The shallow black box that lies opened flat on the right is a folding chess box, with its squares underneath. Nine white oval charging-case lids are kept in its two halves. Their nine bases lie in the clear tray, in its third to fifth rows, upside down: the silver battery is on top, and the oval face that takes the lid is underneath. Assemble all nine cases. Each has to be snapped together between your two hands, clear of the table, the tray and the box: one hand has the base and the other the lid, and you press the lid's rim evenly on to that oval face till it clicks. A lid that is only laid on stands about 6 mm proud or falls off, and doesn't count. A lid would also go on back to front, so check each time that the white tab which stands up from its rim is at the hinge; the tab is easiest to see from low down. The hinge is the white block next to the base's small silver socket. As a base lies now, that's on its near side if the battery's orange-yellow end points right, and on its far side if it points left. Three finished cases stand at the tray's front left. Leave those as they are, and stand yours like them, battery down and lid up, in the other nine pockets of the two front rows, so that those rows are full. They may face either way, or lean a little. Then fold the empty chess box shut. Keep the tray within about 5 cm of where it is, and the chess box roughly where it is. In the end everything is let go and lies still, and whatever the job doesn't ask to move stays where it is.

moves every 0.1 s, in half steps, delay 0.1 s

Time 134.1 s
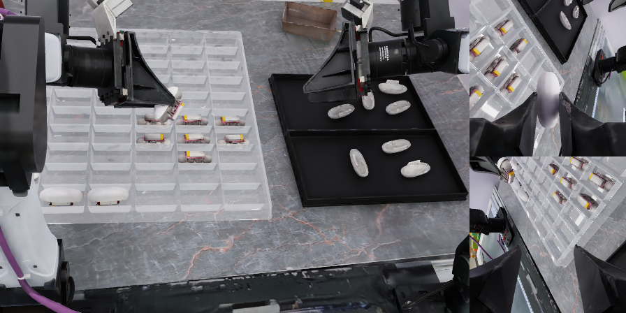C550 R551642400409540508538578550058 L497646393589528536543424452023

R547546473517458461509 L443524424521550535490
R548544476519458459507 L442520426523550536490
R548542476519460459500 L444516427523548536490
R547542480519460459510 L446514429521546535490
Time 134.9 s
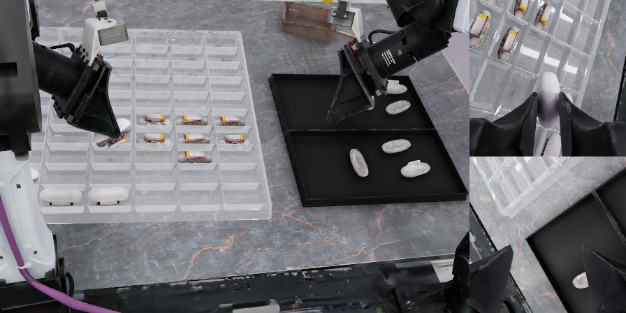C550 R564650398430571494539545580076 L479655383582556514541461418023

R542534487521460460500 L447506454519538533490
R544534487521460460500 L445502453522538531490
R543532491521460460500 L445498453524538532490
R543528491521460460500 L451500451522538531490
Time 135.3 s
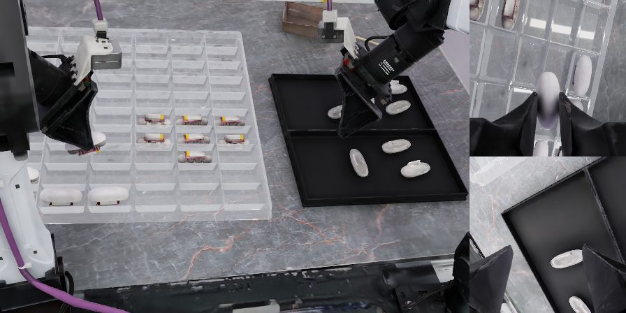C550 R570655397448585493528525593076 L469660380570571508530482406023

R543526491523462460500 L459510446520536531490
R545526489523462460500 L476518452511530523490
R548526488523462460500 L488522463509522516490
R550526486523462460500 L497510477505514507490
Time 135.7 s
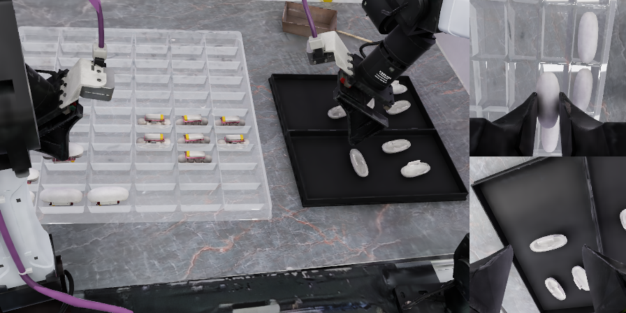C550 R575658398465594497513508599076 L462663375559581507516497401023

R547528490525462460500 L502500480502508502490
R534522493519472471500 L508490483
R529522496516476475500 L510486482
R524522501515480479500 L513486478495500493490
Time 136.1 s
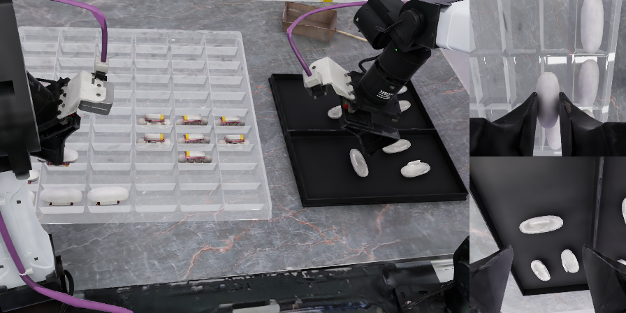C550 R581661397482598504497495600076 L460665375555583507512501401023

R521524496512482480500 L515486477493500492490
R516522493510484484500 L515486477493500492490
R511520496507488487500 L515490479493498492490
R507522495504490491500 L512494482493498492490
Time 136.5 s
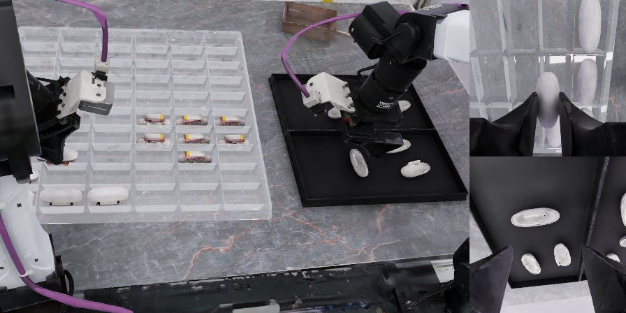C550 R583663397489599509489490599076 L460664375555583507511501401023

R506526493502492492500 L511498488495498493490
R504526491501494494500 L507498495497498495490
R504522491499496496500 L504500501
R502516490
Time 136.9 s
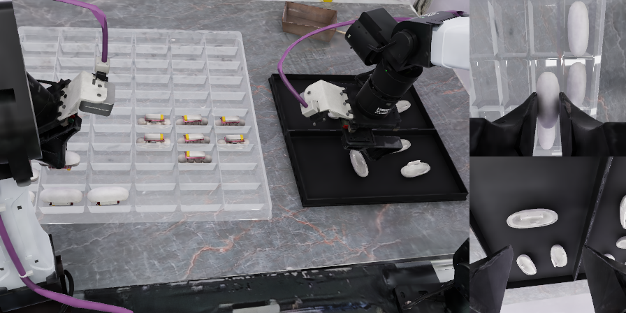C550 R584665398492599512484487598076 L462664372557582505511498401023

R502512490
R503512488
R503512488
R503510488
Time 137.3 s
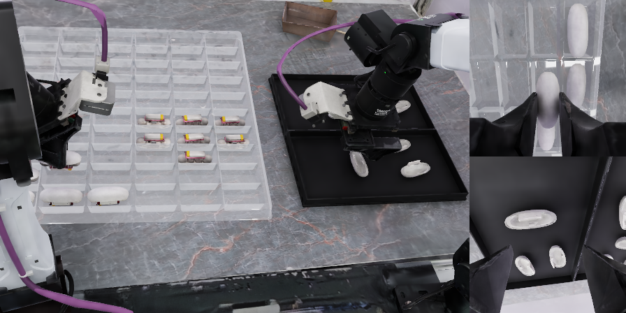C550 R584666398493599513484486598076 L462663372557582505511498401023

R500508490
R499506494
R501504496
hold
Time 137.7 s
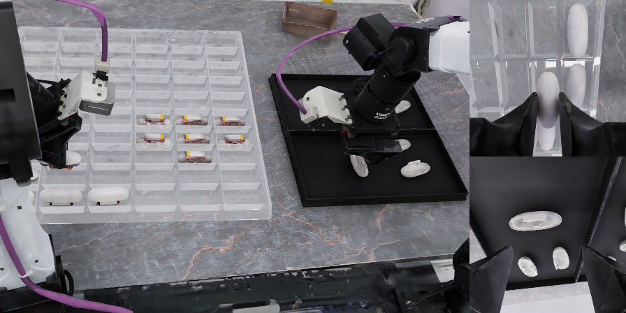C550 R584666397493599512483487598076 L462663372557582505511498401023

hold
R496506501498500498500 L502520502
R489510502497498497500 L506538501
R489514502495498497500 L506548499
R492518500493500496500 L504548501
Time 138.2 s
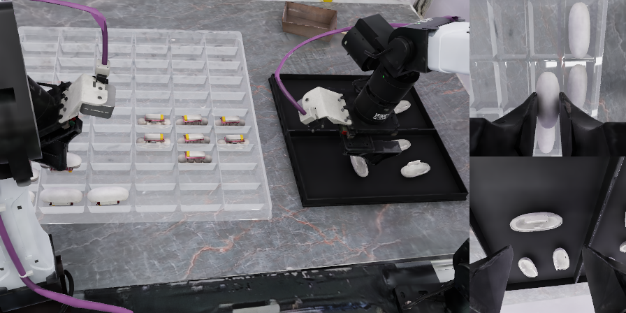C550 R584667397493599511482488598076 L462666372557582506512498401023

R498520502493502494500 L500540510
R498520502493502494500 L499534514
R500524502491502494500 L500524510
R498528500491502494500 L501516506
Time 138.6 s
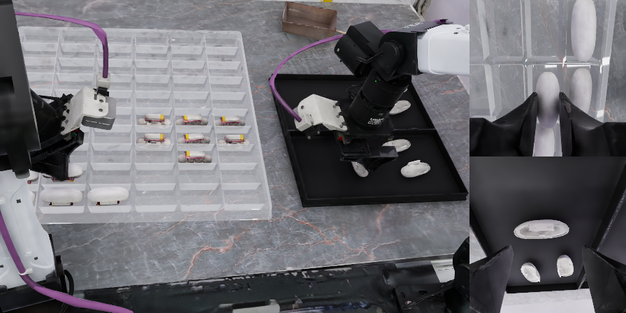C550 R584670396496600507481493598076 L462671372557582506513498401023

R498520502493502496500 L502510502
R498518502495502497500 L502508500
R498516502495502497500 L504506499
R500518502495502495500 L504506499
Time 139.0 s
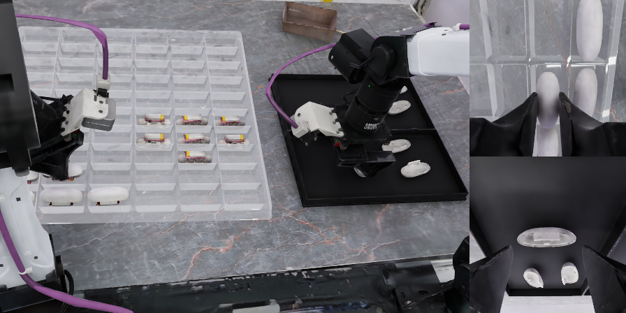C550 R584674395499600503481497598076 L462672373557582507513499401023

R500518502495502495500 L505506497
R498516502495502497500 L504506499
R498516502495502497500 L504502499
R498516500495502497500
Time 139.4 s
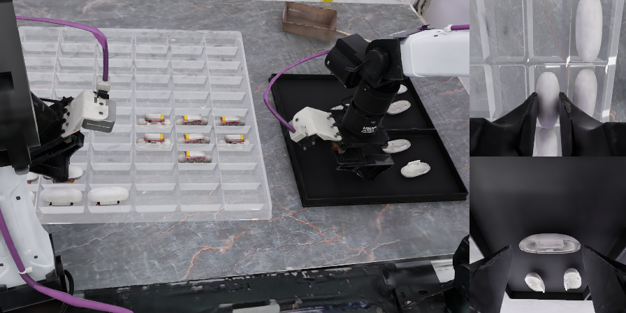C550 R585676394501600500481501598076 L462673373557582506513498401023

R498512502
R497508503
R497504505
R497504505
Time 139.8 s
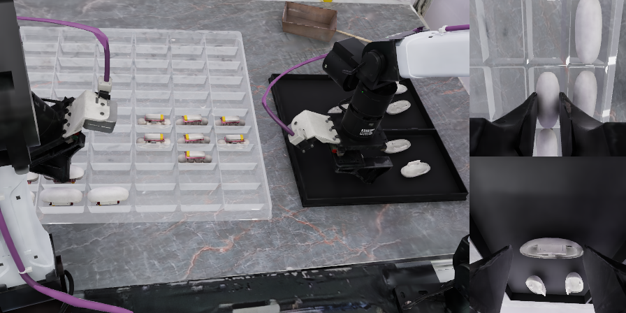C550 R585678394502600498481502598076 L462673373557582506512498401023

R497504503
R497504503
R497502503
R497498505
R494496507
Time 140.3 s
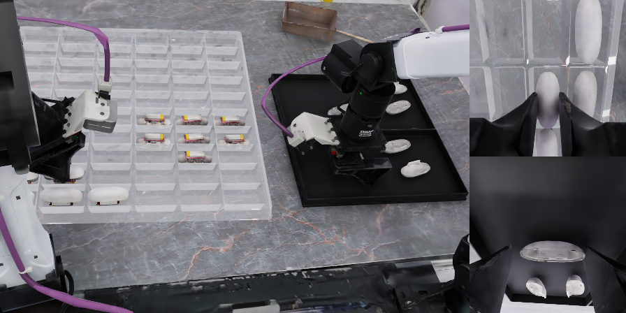C550 R585679394502600497481504598076 L462673373557582506512498401023

R494494507
R497494505
R498496502
hold
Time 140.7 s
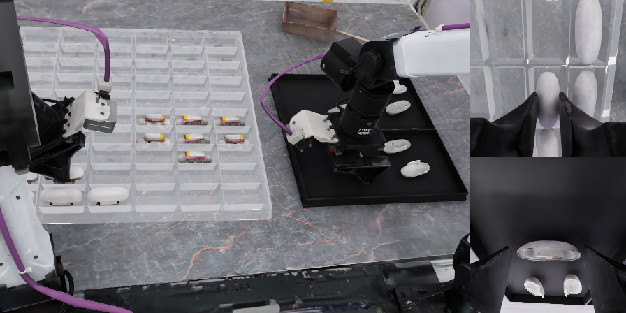C550 R585678394502600498481503598076 L462673373557582506512498401023

hold
L500504500
L500508500
R502500498498500500473 L500508500500498500514
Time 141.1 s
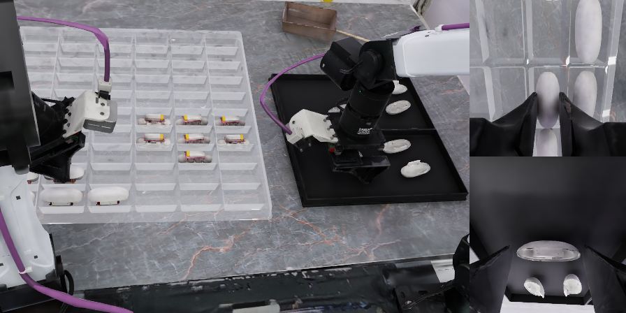C550 R584678395502600498482503598076 L462673373557582506512498401023

R502500498498500500473 L500508500500498500505
R502500498500500500479 L500508500
R502500498500500498491 L500506498
R502502498500500498491 L500506498
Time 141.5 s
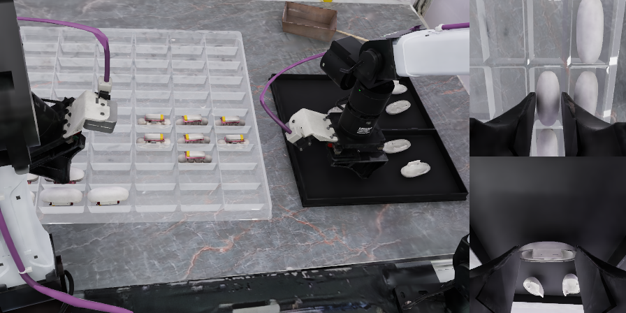C550 R584678395502600498482502598058 L462673373557582506513498401028

R502500498498500500491 L498506500
L498504500
R500486498 L498492502
R500470500 L498482502
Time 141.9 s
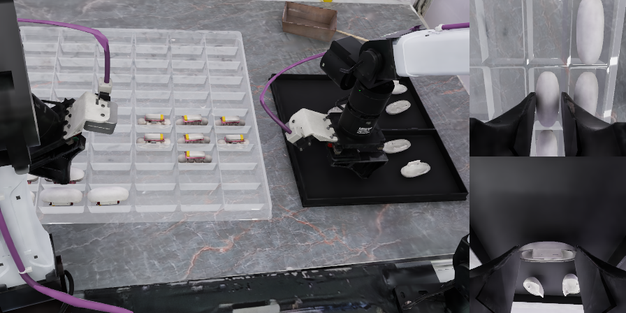C550 R584678395502600498482502598058 L462674373557582506513499401028

R500466500 L498462502
R502468498 L498444502
R503470495499500504490 L499434504
R503468495 L501432504500498500500
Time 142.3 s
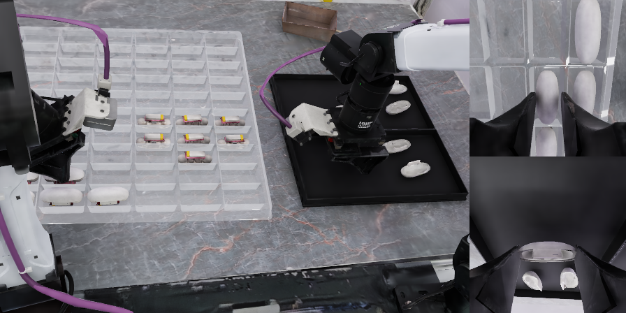C550 R584676395502600497482503598058 L462671373557582505513497401028

R498460500502500511490 L517436506492490490505
R491454502502500517490 L532440511486482481505
R484450501499502524490 L546444516478474471505
R478448499498500528490 L555452518473470463500
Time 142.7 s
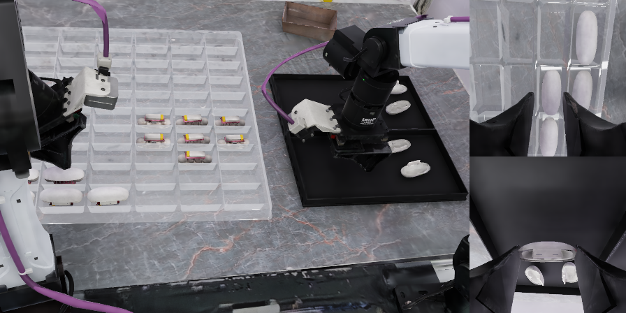C550 R584673395501600497482503598058 L463665375559581506516496401032

R469452500497500534490 L559460519468466460500
R460456495496498538490 L561460519468464458500
R452458494495498542490 L560456523468462458507
R446458496495498544490 L560452527470462459507
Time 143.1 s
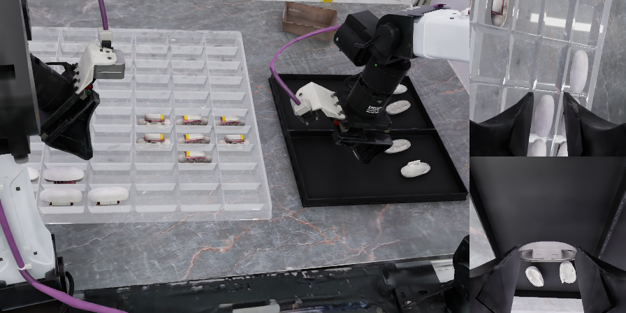C550 R580668395488599496483502599058 L471661378571570505529477407033

R441456497494498548490 L561452530470462457506
R439454499495498550490 L561452532470462457500
R435452498495498552490 L559454537472462457500
R433448498497498553490 L557456541474462458500
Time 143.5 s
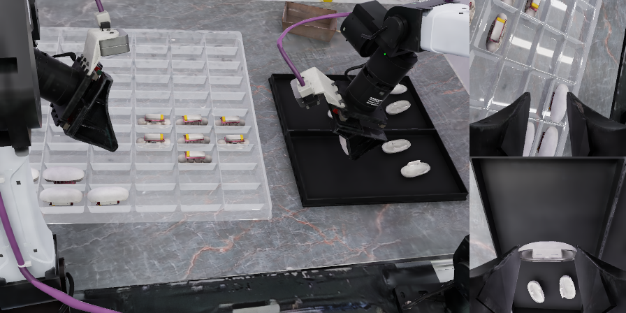C550 R574665394474596492484504599058 L478657379581559508538459417039

R428446503498500555490 L556456543474462458508
R425442506500500557490 L557460539472464457508
R422440510499502561490 L557460537472464457506
R422438512499502561490 L557454541476462458500
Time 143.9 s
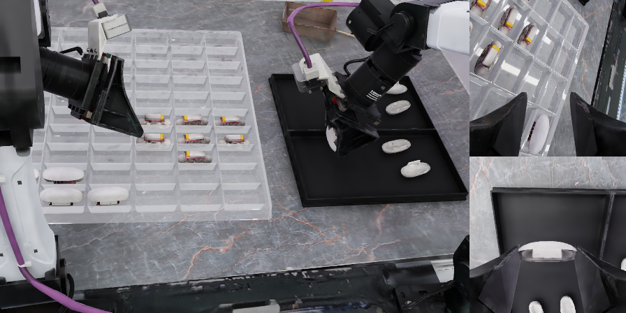C550 R566661393454588488483505598058 L487654384588544516543438435047

R420438509499504563490 L556448545480462459500
R420436509499504563490 L553436550485462458500
R419436505498504565490 L551432558489462459500
R422440500496502565490 L548430560489462459500
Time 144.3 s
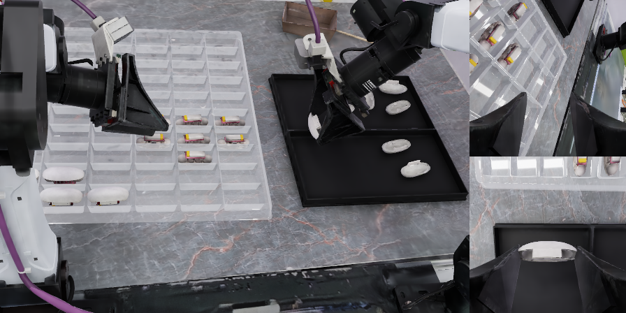C550 R556656394435575488485503599058 L496653385591532525541420456047

R425444496494502564490 L548428562489462459500
R425440498494500566490 L550424562489462459500
R422436500496500567490 L550420562490458459500
R422430500497500569490 L549420566490454459500
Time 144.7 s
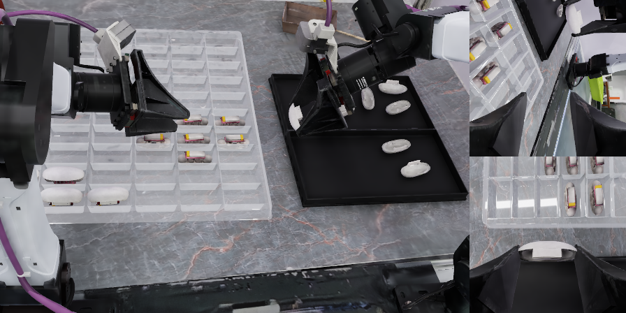C550 R548653394421560488487504599058 L503651388591523533532409473047

R422424500499500569490 L545424567490452459500
R423422496500496567490 L537430567490452461500
R437424497504494556490 L522440558496460471500
R447426497505494550490 L516444550500462473500
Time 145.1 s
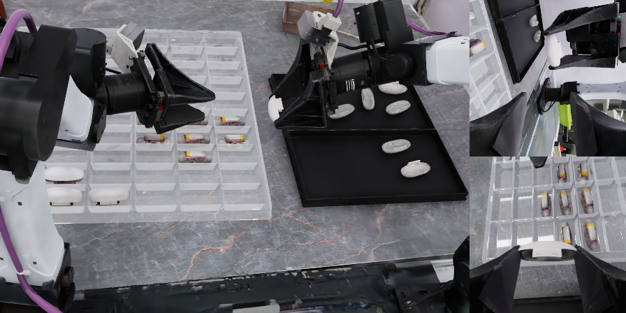C550 R537649395407536490491506599058 L512645393587513547519402492047

R456438495505494544490 L511452545501466478500
R463452492504494540490 L512460537500468480500
R467464491503492533490 L511466535501472484500
R475470491504494528490 L505466532505474487500
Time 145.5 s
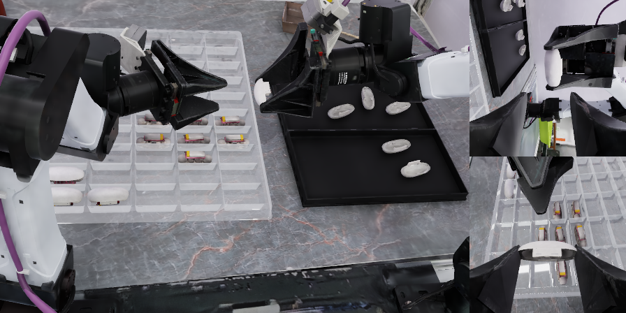C550 R531642396402519491491504600058 L516642395583509555510400501047

R480472489505494526490 L504468529507476487500
R483474486505494524490 L505472526507476487500
R482478488504494521490 L508474520507478487500
R486482487504494519490 L506474520506478489500
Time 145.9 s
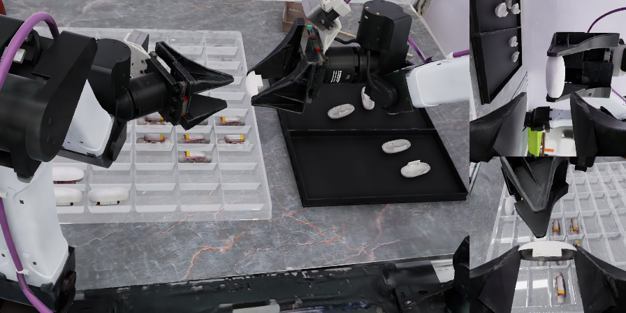C550 R527639396401509491491504600058 L519642396580508560505400506047

R493486486503496515490 L499470522510482492500
R499490487504496511490 L493470523513484495500
R501494486505496507490 L489470522515486495500
R503498488505496505490 L489470520515488495500
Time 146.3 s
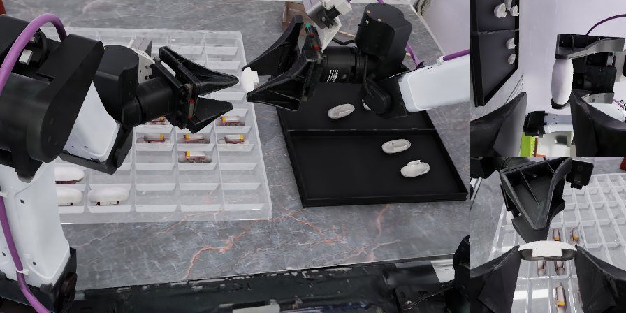C550 R525637396401504490490504599058 L520642396578508562502400510047

R503502488505496503490 L490470518515488497500
R503502488503496503490 L493474515515490497500
R502502492 L494480511511492498500
L496486507508496500500
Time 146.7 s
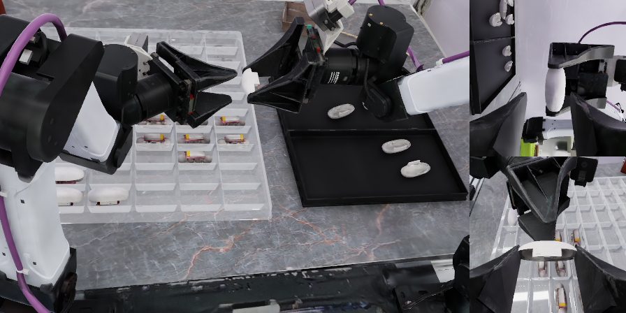C550 R526637395401502489489503599058 L520640398576505565501400507047

L500492502
hold
hold
hold
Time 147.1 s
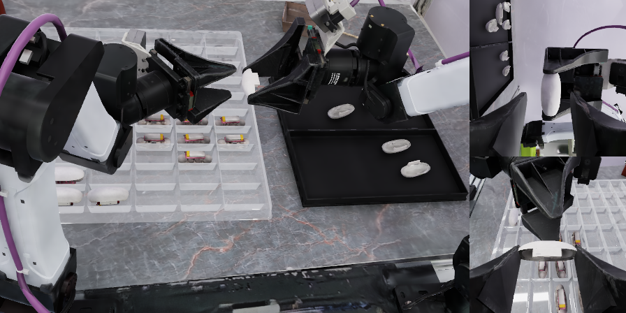C550 R526637395401501488488501599058 L519639399574502567500400503047

L507498504
L514498509503502503500
L525498506
L536498504505500505500
L538500502
L536502502
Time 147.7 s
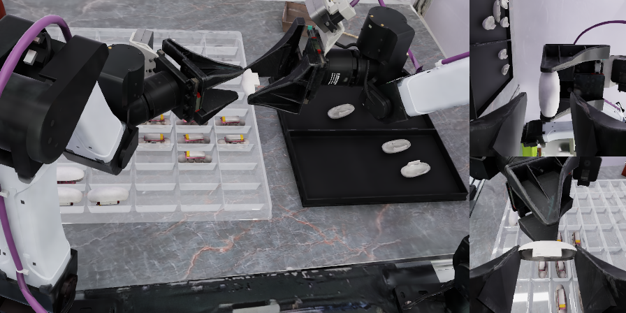C550 R526637395401501488488501599058 L523638398575502566501400502047

L523502505
L516502510
L508502512
L506502511
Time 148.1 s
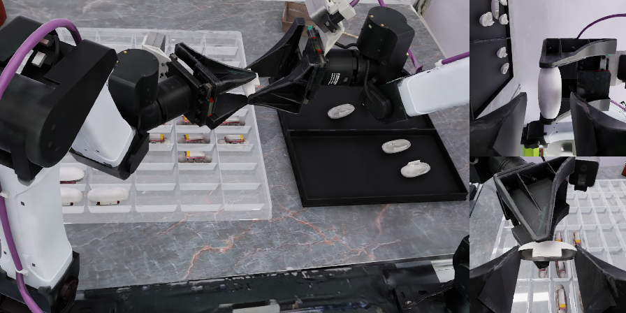C550 R526637395401502488488501599058 L526638397575502566502400501047

L504502509
L504502509
L504502509
L505502507
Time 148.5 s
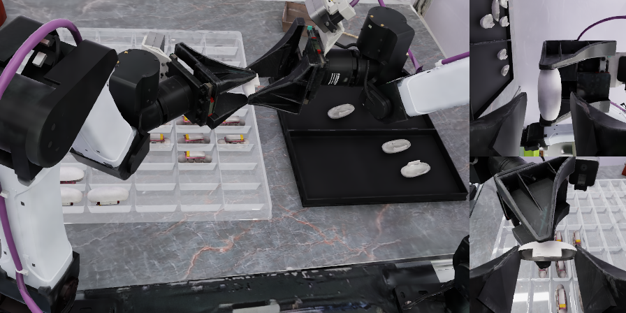C550 R526637395401502488488502599058 L526638397574502567502400501047

L505502507500502502460
L503506505498502502460
L502508502498502502463
L502502500498502500478
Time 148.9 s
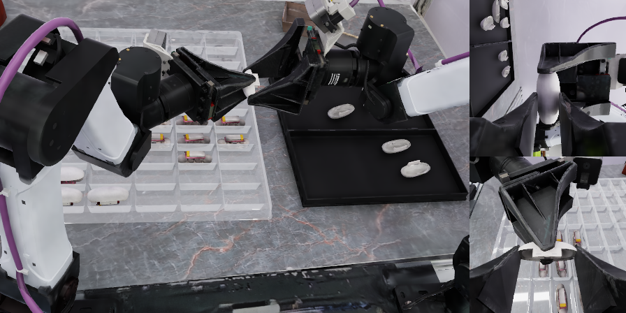C550 R526637395401502488488502599058 L527638398574502567503400501023

L502502500498500500478
L502500500498500500478
R498498500500500500514
R498498500502500500514
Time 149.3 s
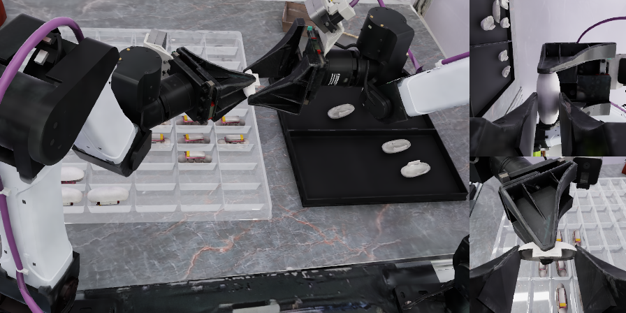C550 R526637395401502488488502599058 L527638398574503567503400501023

R498496500502500500512
hold
hold
R500496502
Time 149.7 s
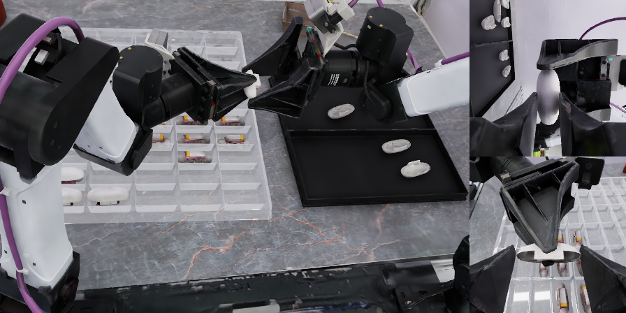C550 R526638395401502488488503599070 L527639398574503567503400502023

R500496502
R504496501 L485498501
R508496502 L471498504
R516496503 L443498516500490498490
R522496505 L419496525500482498490
R526496504 L414496526500480498490
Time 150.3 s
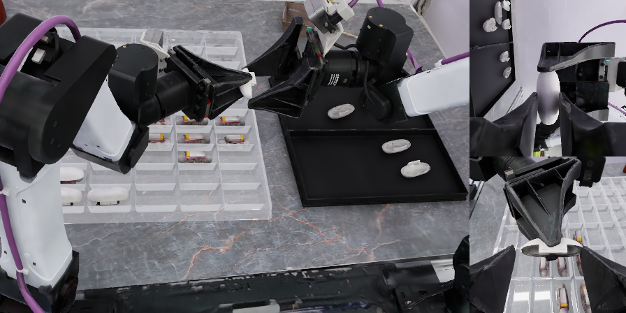C550 R526638395401502488488503599070 L525639399574503567503400502023

R525498499501498496500 L400494536500470498490
R522498503504500493500 L403490530500470498490
R518496504506500489500 L407486525503472497490
R513500507510500484488 L404486528503470497490
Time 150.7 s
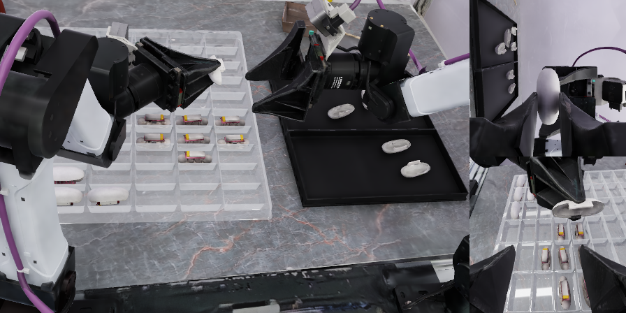C550 R528640394401505488488505599071 L511639406565504576502400503023

R508504512511500476488 L399490529501470496490
R502504519512500472491 L402490528501470496490
R497512522514502464487 L411490526501472496490
R496526520516502456487 L422488522501474496490
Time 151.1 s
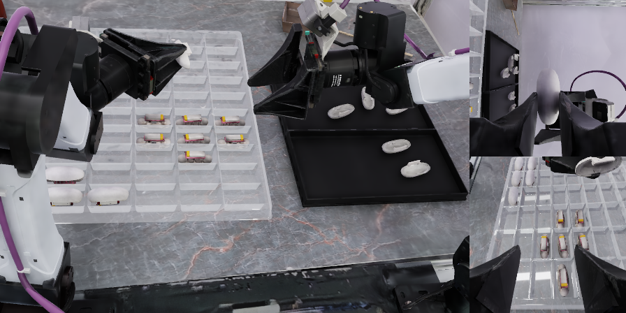C550 R529642396402517488488504599058 L497639411553503585501400503023

R493536513515502450479 L448488513502482498490
R494546511513500448487 L468488507502488498490
R497558514510502443476 L481488502502494498490
R501568516509502441483 L485488501
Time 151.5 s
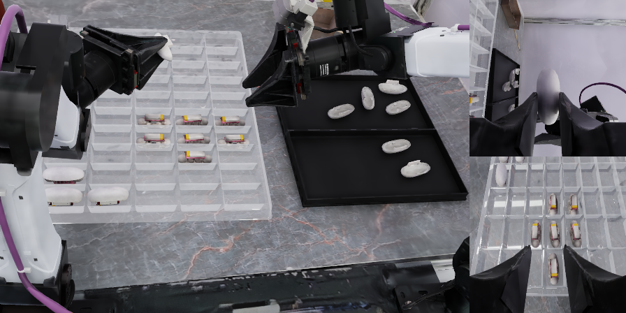C550 R526645397408537489488498599034 L491639413547503588500400504023

R502568517509504441488 L486488499
R502560517511502441500 L486488499
R502554519512502443500 L488488499
R502550519512502445500 L492490498
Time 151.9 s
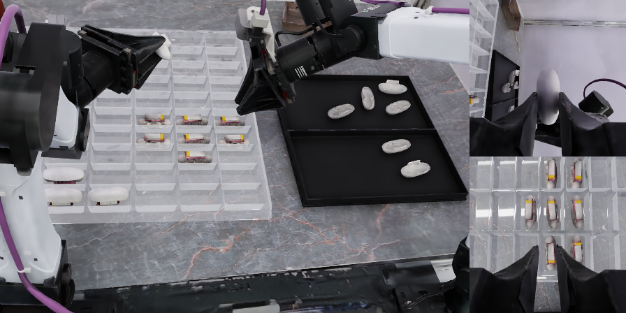C550 R524654399421561491487498599021 L490638414546503589500400504023

R507534516509504459500 L497492497
R511530515507504469500
R512524513507504477500
R505520515506502483500 L500504498
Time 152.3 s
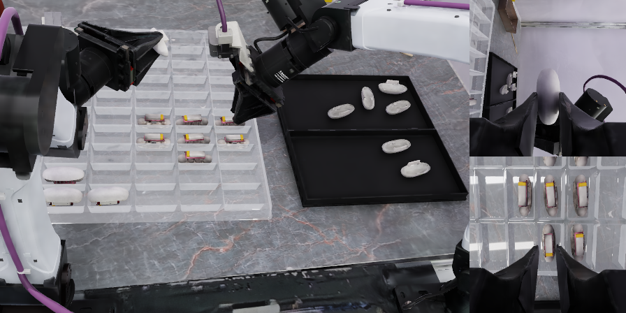C550 R525661400435576493487498599021 L489637414545502589499400502023

R497516514507500487500 L500504498
R493510513506500493500 L500504498
R493506513505500497500 L500504498
R493504513 L500504498
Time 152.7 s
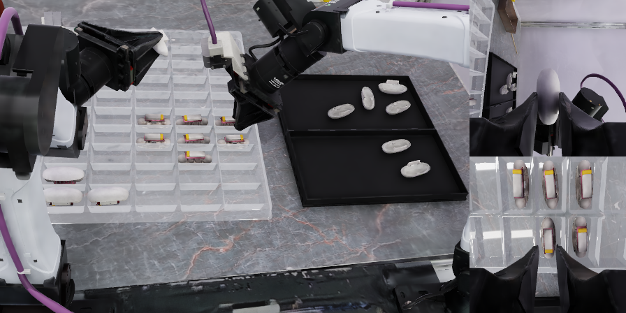C550 R526665400441581494487498599021 L489637414545502589499400502023

R493508513 L500504498
R491506512 L500504498
R491504512 L500504498
R491502512 L500504498
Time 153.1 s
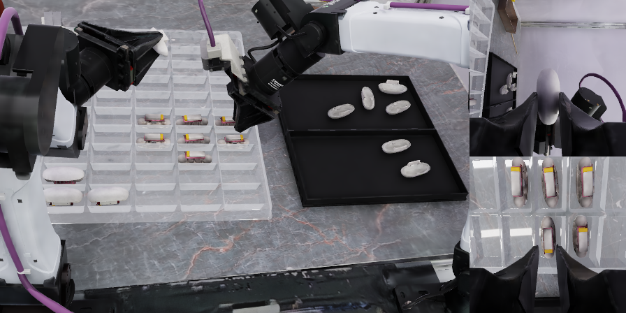C550 R526666400442581494487498599021 L489637414545502589499400502023

R491500512
R491500512
R492498510
R494498509
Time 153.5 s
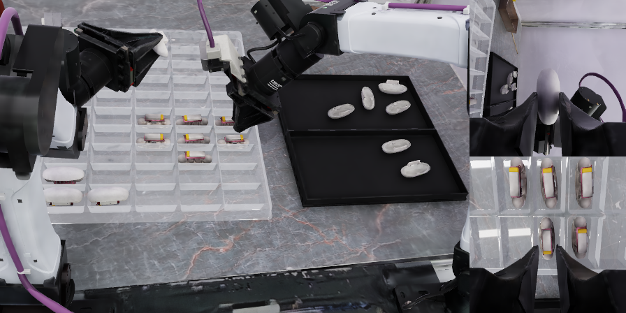C550 R526666400442581494487498599021 L489637413545502589499400503023

R494496507
R497496505
R499496504
R499496504
